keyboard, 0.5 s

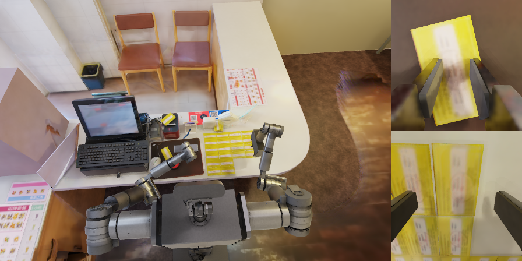R 366 1337 636, -1 100 0, 7 0 -100, 63. L -86 1372 658, -2 94 35, 100 0 7, 23. Camera 1390, -1 86 51, 100 2 0

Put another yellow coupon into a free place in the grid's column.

R> x1 L> d25 s5 x1
